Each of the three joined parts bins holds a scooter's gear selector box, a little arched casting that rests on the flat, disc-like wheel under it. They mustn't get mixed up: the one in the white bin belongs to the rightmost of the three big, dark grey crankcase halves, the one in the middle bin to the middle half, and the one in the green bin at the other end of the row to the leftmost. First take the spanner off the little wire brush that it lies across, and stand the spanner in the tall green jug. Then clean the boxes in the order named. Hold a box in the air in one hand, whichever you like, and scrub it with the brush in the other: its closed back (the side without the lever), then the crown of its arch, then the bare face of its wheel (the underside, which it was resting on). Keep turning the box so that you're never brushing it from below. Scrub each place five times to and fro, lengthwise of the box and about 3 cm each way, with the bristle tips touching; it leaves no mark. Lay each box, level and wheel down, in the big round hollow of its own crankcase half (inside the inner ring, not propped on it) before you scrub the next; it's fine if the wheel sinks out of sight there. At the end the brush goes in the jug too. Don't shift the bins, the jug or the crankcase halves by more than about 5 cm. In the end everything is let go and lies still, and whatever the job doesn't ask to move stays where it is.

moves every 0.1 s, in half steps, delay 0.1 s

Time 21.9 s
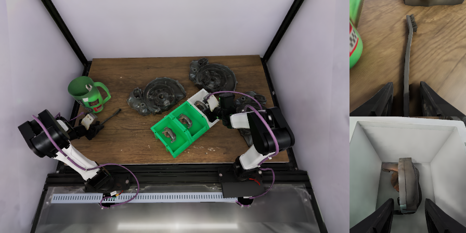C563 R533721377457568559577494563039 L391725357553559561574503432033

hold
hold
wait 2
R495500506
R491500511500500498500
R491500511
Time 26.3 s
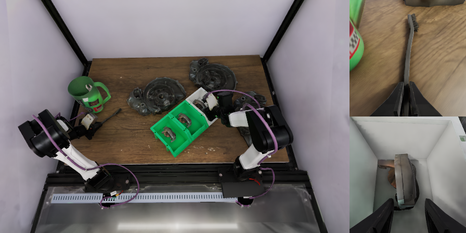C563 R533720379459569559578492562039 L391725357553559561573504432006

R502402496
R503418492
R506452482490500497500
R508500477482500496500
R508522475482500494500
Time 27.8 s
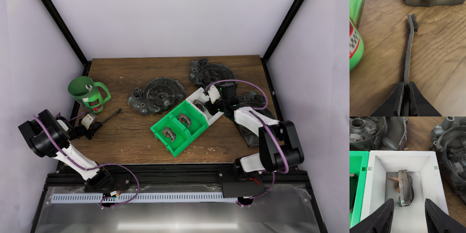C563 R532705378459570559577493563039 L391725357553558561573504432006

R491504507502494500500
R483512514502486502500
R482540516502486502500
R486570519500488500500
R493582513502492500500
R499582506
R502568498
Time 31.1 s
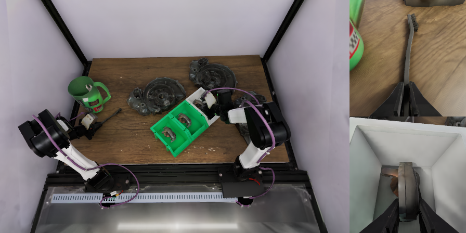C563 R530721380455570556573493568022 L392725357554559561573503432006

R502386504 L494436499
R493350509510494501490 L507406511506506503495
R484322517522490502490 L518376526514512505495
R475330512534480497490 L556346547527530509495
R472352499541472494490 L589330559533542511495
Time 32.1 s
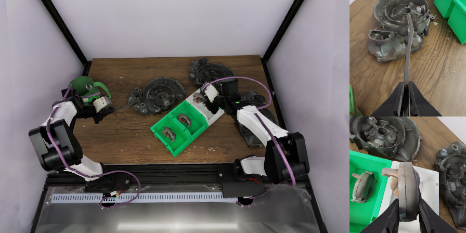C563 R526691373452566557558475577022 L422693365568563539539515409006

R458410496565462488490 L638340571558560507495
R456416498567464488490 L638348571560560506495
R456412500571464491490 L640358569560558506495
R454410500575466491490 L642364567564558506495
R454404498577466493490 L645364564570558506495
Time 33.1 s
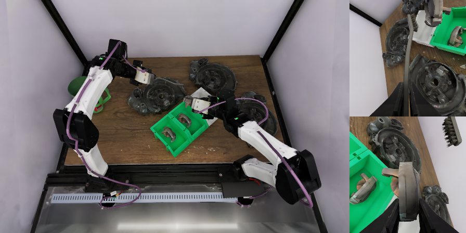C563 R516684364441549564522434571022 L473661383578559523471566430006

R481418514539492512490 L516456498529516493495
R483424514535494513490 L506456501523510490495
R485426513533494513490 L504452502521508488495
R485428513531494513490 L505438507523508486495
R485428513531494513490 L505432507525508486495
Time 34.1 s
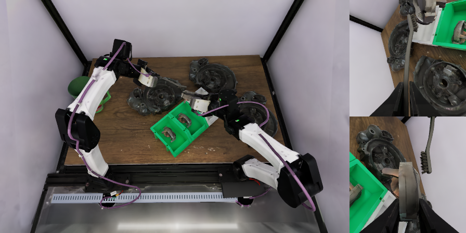C563 R514674365437536569523424561022 L475659382579556525468572439006

R498492504 L506478501505504494495
L502492502
hold
R502506502 L500504502
R502506502 L500506502
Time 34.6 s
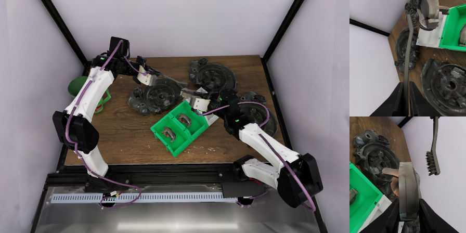C563 R513673366435533569524423559022 L476655382581553525469575442006

R502506502 L500506502
R502506500 L500508502
R502506500 L500508502
R502506500 L500510502
R502506500 L500512502
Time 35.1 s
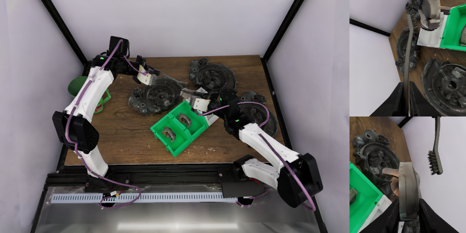C563 R513673366435533569524423559022 L476655382581553525469576443006

R500504500 L500512502
L500510502
L500510502
L500510500
L498506500
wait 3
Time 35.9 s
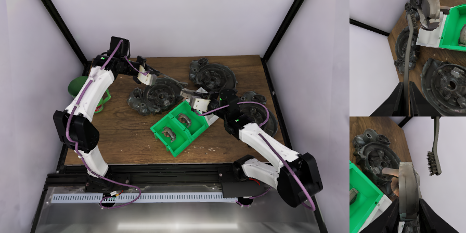C563 R513673366435533569523423559022 L476656382581553524468575442006

hold
hold
hold
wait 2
L495506486502498498495
L490512473504496496495
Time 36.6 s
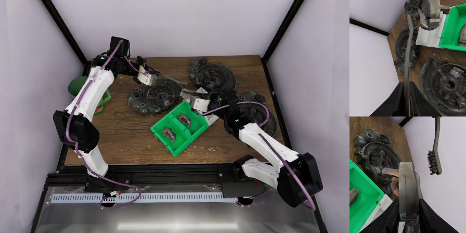C563 R513674366435534568523423560022 L476656382581554524468575441006

L489518467507498495495
L491502467513498495495
L494486479517500494495
R502494502 L496492484513500495495
R502494502 L517498488508504497495
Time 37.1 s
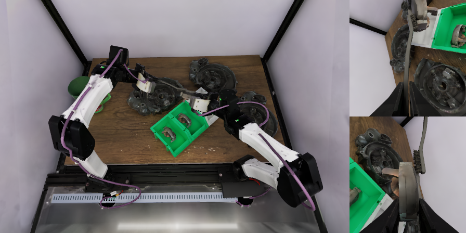C563 R513674365435535568523424560022 L474661377581553526470575441006

R500494502 L535500489504508496495
R500494502 L553500489504512498495
R500494502 L565500492504514498495
R502494502 L532502497504508498495
R500494502 L496500500502500498495
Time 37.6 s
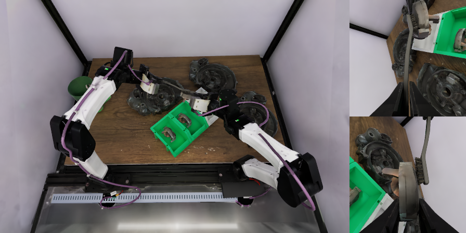C563 R513674365436535568522424561022 L481661376583551523468577444006

R500494502 L462498500502494500495
R500494502 L444498499502490500495
R500496502 L472496493502496500495
L511494485502504498495
L548492482504512498495
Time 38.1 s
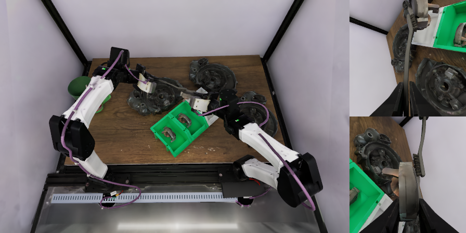C563 R513673366435534569523423559022 L475662378581552527471576442006

L564494484504516498495
L535494487504510498495
L497498494502504498495
L460498496500496500495
L442498497500492500495
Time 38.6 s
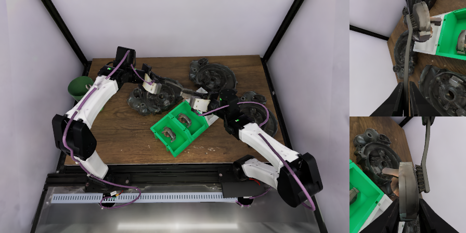C563 R513673366435533569523423559022 L479661377582551525469577444006

L475498490500498500495
L516496481502506498495
L548496480504512498495
L562496482504514498495
L531496487502510498495
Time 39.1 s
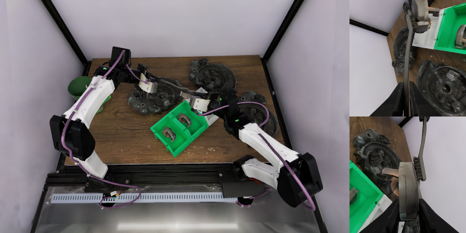C563 R513673366435533569523423559022 L478661377582551526469577444006

L497498494502502500495
L462500498500496500495
L444498497500492500495
L475498492500498500495
L514496483500506498495
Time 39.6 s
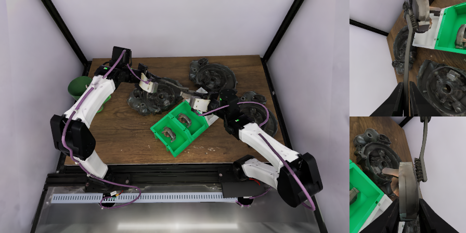C563 R513673366435534569523423559022 L475662378581552527471576441006

L548494480504514498495
L562494484504516498495
L533494487504510498495
L497496494502502498495
L462498498502496498495
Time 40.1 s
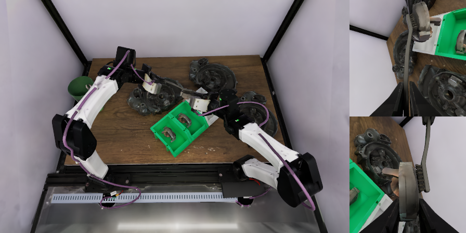C563 R513674366435534568523423560022 L481661376582551524468577444006

L444496497502492500495
L475496492502498498495
L514490483502506498495
L546492480504512498495
L562494484504516498495
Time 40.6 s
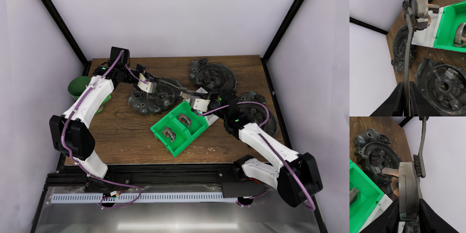C563 R513674366435534568523423560022 L475662378581552527470576442006

L533492487504510498495
L497496494502502498495
L460498496502494498495
L442496497500492498495
L455494492
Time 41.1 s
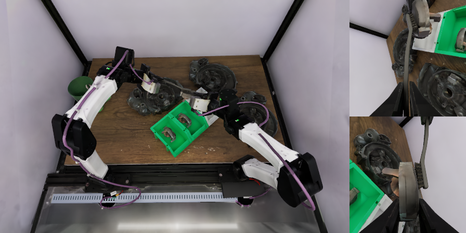C563 R513673366435534568523423560022 L477662378581552526470576442006

L477488486
L498490480504504498495
L502492478504506498495
L502492480504506498495
L504488482504506498495
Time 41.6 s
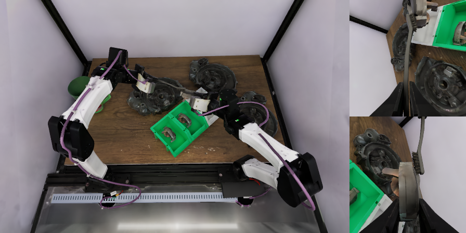C563 R513673366435534568523423560022 L473661378581552528471576442006

L505492488
L505498492
L502502496
hold
hold
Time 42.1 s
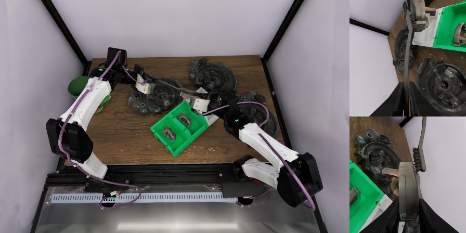C563 R513673366435534568523423560022 L473660376581551527470577444006

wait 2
R500500498 L499488510
L498472522496500500495
R498496498494500501490 L499450528505502486495
R498490498489498505490 L501434536514502475495
R496478498481498510490 L498436522542504460495
R496466498472494516490 L499426510571506446495
R496460498464494517490 L497424486604508443495
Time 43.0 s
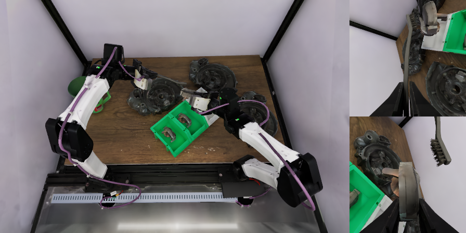C563 R513671366435534568526426562022 L473655378587541527478583449006

R498466496460492516490 L496392478634510442495
R495478491459492514490 L489390465652506446495
R495490487457492512490 L481408448659504449495
R495502486461492508490 L477428442655500456495
R493502487467494505490 L476444435650498462495
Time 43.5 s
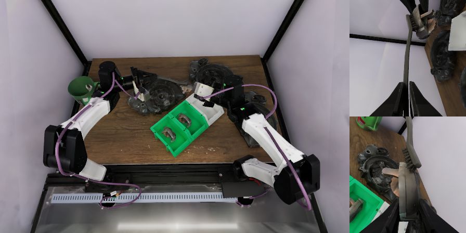C563 R513662368431537562532439572022 L473653374594507533497599490006

R495506487476494504490 L479456446626496468495
R495510487482494500490 L483476464599494473495
R497514486486494501490 L484480474574492479495
R497514488488494499490 L485470487552490483495
R497510490490494501490 L486454497534490485495
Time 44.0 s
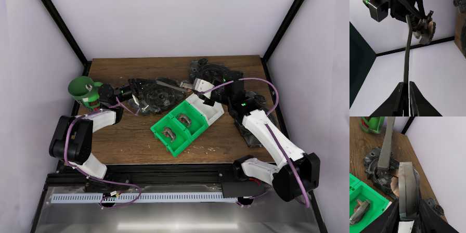C563 R513661368431541559534446577022 L473654367595482526508593536006

R497508490490494501490 L487460505521490486495
R497506492492494501490 L489474511511490489495
R497504494496496500490 L489482515505490490495
R496500496 L490488519501490492495
L492494521499490492495
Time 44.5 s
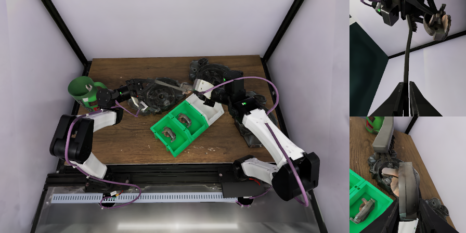C563 R513662367429543556532449580022 L472650364594475523511587548006

L492496519497492494495
L495496514498494496495
L495494508
L500494502
L500496500
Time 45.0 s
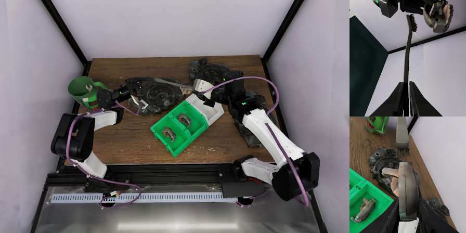C563 R513662367429543556532449580022 L471650367592473528512588547006

L502496498
L502496498
L502496498
L502496498
hold
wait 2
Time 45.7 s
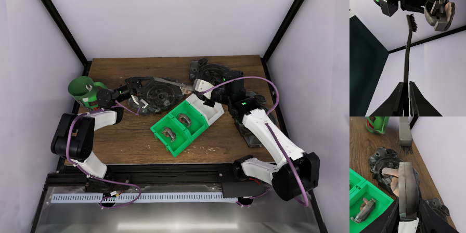C563 R513662367429543556532449580022 L471649367592473528512587547006

hold
L504506502499494506495
L505514507499488510495
L507522509495488510495
L507524509495490506495
L509530507494494503495
L509534507494496503495
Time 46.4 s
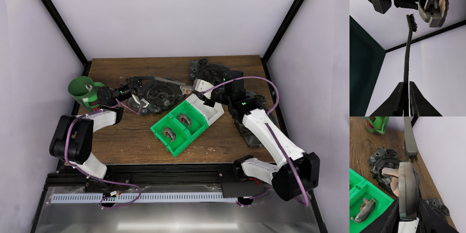C563 R513662367429543556532449580022 L471650369592476532506587549006

L526532504494500503495
L542532500492504503495
L557526495492508501495
L561516496494510501495
L524510502496502502495
